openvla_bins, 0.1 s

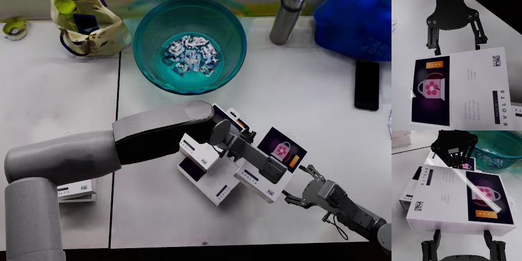R 254 129 891, -63 -39 68, 61 -79 11, 70. L 139 47 899, 46 22 86, -56 82 9, 0. Camera 1021, 0 -32 -95

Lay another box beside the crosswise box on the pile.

125 129 128 130 127 131 254 125 128 128 129 128 130 0
